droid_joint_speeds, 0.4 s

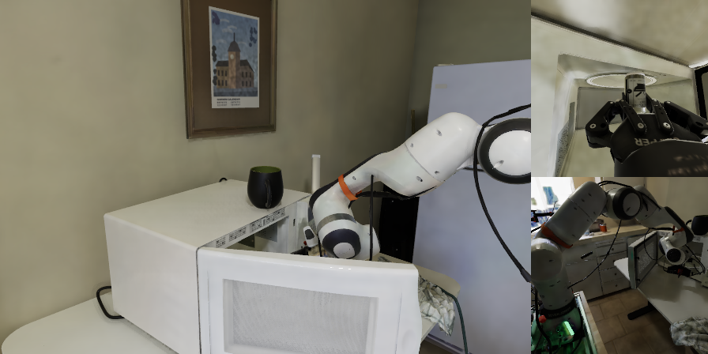R joints 2 51 3 -86 126 152 -145, 823 119 113, 77 46 -44, -52 86 0, 43. Camera 240 738 602, 65 -72 -22, -74 -67 1

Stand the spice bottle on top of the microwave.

[-0.04, -0.27, -0.12, -0.44, -0.19, -0.30, 0.01, 0.96]
